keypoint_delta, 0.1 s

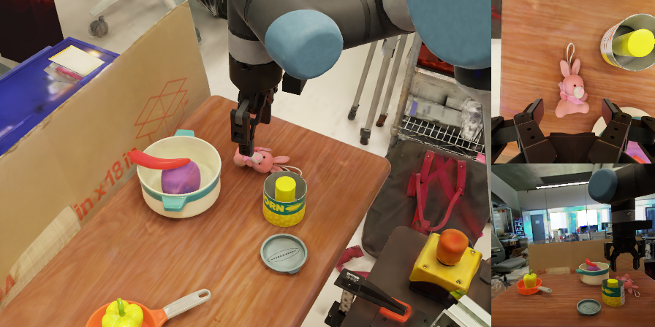R 15 657 709, 0 100 0, -35 0 -94, 70. Camera 730, 0 72 70, 100 0 0

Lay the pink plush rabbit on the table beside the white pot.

R502501500502500504499500495
